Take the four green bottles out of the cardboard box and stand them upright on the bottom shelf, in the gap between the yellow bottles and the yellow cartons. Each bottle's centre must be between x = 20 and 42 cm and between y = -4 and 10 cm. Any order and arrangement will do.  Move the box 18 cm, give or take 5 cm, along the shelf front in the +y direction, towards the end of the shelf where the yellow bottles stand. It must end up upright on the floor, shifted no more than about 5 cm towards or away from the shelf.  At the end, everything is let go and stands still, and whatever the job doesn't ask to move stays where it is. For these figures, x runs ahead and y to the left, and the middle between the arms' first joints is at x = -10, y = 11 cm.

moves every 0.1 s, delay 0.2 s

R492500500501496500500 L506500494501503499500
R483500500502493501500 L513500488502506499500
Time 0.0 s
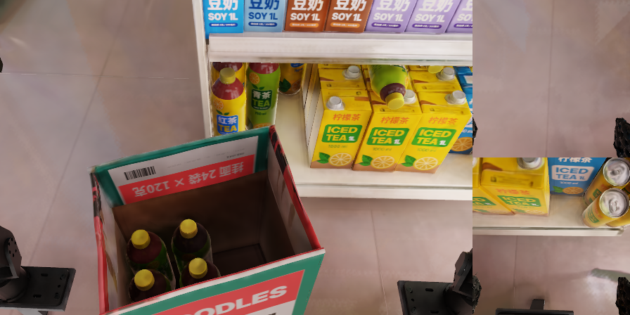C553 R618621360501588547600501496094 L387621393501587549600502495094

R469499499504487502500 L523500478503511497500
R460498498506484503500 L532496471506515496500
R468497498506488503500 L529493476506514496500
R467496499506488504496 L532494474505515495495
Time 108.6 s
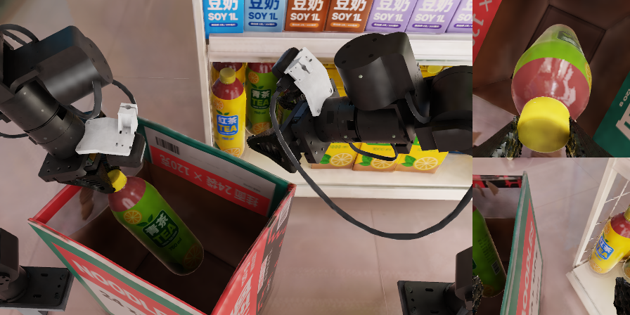C553 R508612347425553541549501587091 L457626335535594497491500400030

R469484465504490507500 L509452491500500475490
R462486460504488508500 L509452491500500475490
R467481467504489509500 L509453492500500475490
R466482470504490512500 L509453492500501475490
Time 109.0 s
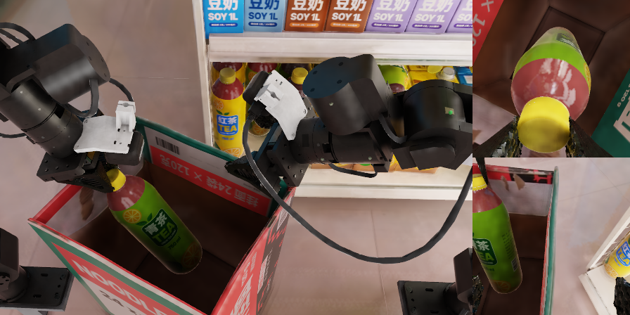C553 R500616340426556537543497590091 L456626335536593497493500400030

R463482470505490514500 L509456492501501477490
R456486466505489515500 L510465495501501481490
R462488470505490513500 L512478497501501487490
R466493475505490513500 L514490501501501492490
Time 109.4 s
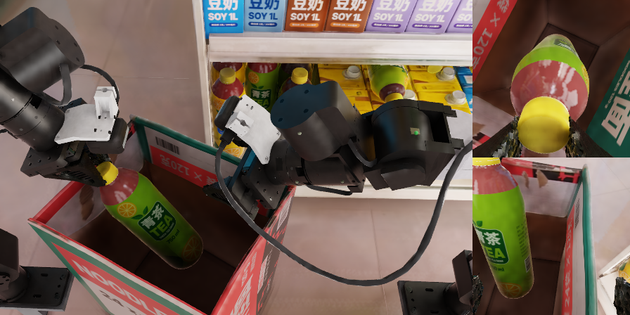C553 R492619334424554535539495592091 L455616333549587497493500400030

R470494479504491513500 L514496503501501495490
R471496479504491513500 L512498505502500496490
R471495477504491512500 L510499504
R474492477504491512500 L507501503
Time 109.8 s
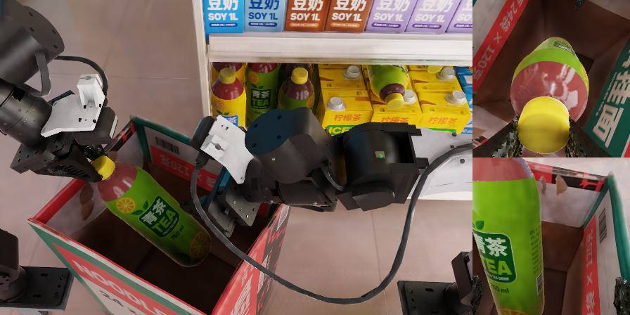C553 R485624333422552535537493593091 L457614332554584496493500400030

R479486479503491512500 L504503502
R482485481503491511500 L502504502
R483486481503492511500 L501505501
R483488481502492510500 L500505501
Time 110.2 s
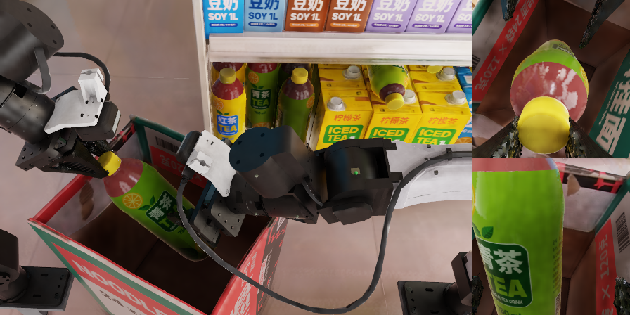C553 R481627332420550535536492593091 L459613333557582497493501400030

R483491481502492509500 L500504501
R483491480502491509500 L499503501
R484492480502491509500 L499502501
R486492480502491508500
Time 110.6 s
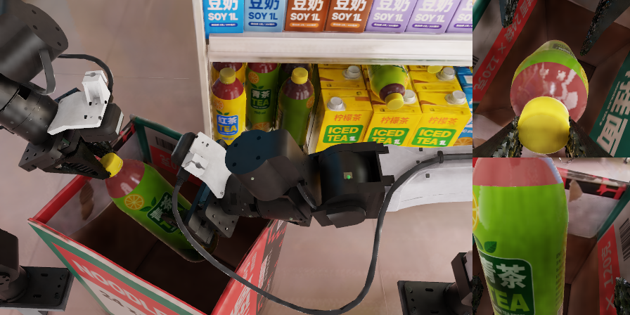C553 R479628332419547535536492593091 L459614333556583497493501400030

R488487480502491509500
R489485480501492509500
R490485480501492508500
R490485480501492508500
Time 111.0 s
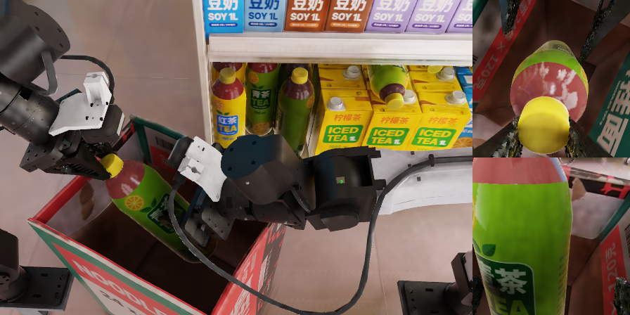C553 R478630332419547535535491593091 L459614333555583496493501400030

R490485480501492508500
R491486482501493507500
R493487487500494506500
R495489493500496505500
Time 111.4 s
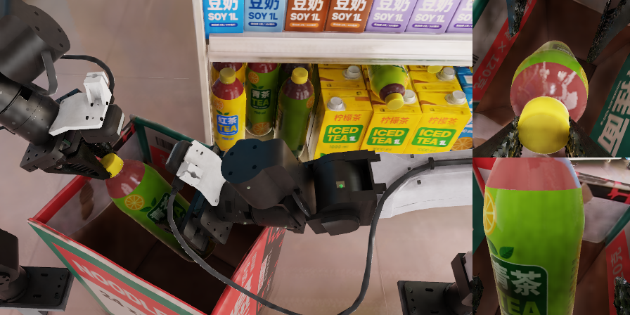C553 R477629329417545533533491594091 L459614333555583497493501400030

R497492496499497504500
R499495498
R501497499
R502497501
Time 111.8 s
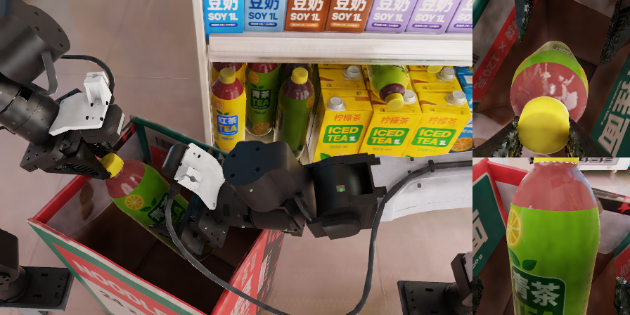C553 R475627327414541530530492595091 L459614333555583497493501400030

R502497501
R502497502
R502497502
R502497501
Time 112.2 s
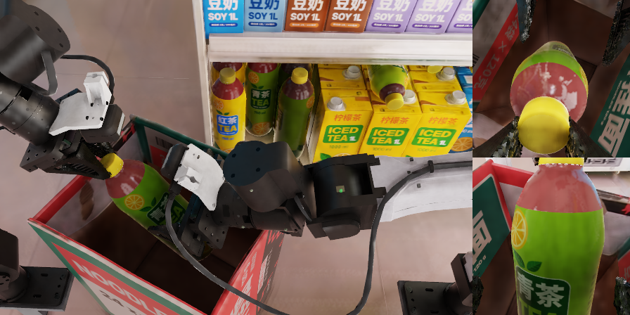C553 R475627327414541529529492595091 L459614333555583497493501400030

R502497500
R502497500
R502498501
R502498501
R500497502500501497500
R499498502499502493500
R495498505498503487500
R491500507497504483500
R482522510497504481500
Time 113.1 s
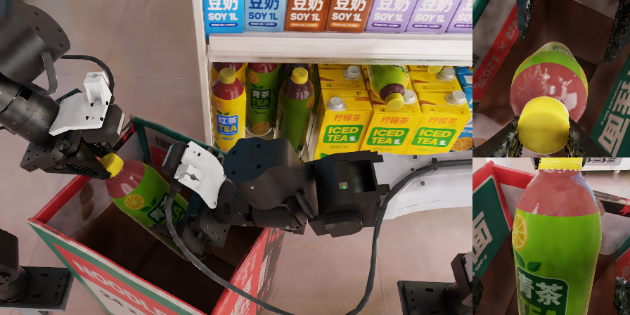C553 R475622327414542529529492596091 L459614333555583497493501400030

R479545514497505480500
R480555515497505482500
R481549515497505486500
R488531510498504491500
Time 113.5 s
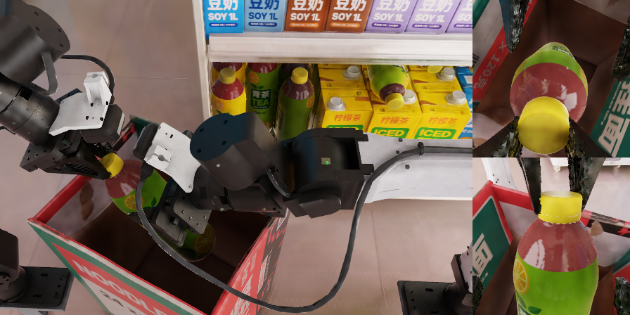C553 R469622328418550530529491595091 L459614333555583497493501400030

R492517508498503495500
R496511506498503496500
R496512505498503496500
R496513505498503496500
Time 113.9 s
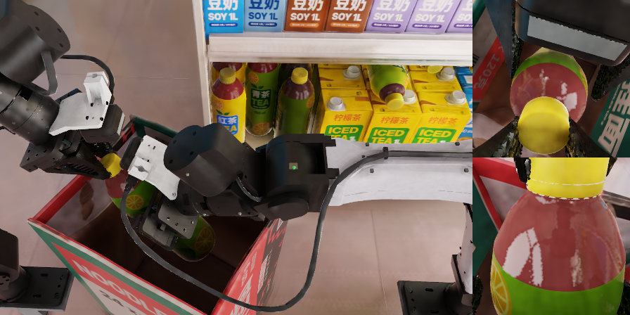C553 R466628330423555531530489595091 L459614333555583497493501400030

R496515506498503496488
R498515505498503496488
R499511504499502497493
R500504502
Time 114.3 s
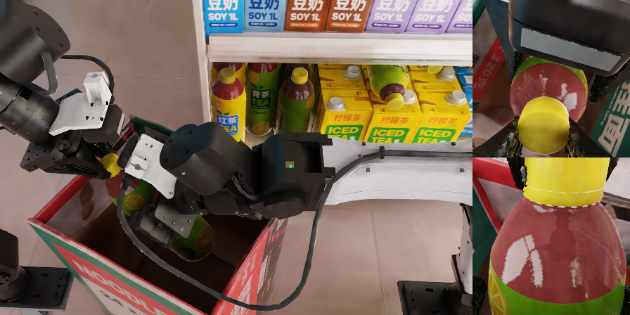C553 R465631331424557531531490595080 L459614333555583497493501400030

hold
R500497501
R500497501500500501460
R500498501501500500460
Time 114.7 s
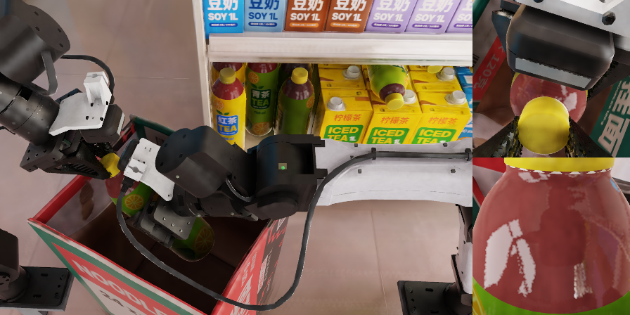C553 R465632331425559531532490594080 L459614333555583497493501400030

R499497499500500501460
R499498499500499501460
R499498499500499501460
R498487499500500504490 L498498500
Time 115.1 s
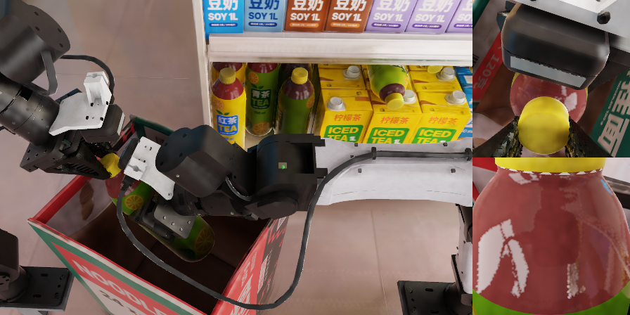C553 R465632332426559532532490594069 L459614333555583497493501400030

R496477500501500507490 L498496500
R496468500501500510490 L496493500500501501522
R495460500501500513490 L494489500500501501522
R498451499500501516490 L487489501500499497520
R499436498499501520490 L472507503498496501500
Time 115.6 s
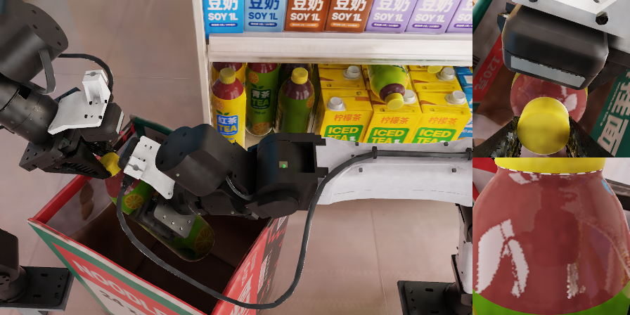C553 R466633332427560532532490594069 L461608333563578498493503400050

R504419495497502526490 L459520504497493502500
R503419495497501526490 L467527502496495507500
R502419496498501526490 L480530499494499512500
R502419497500501525490 L492534498493502516500
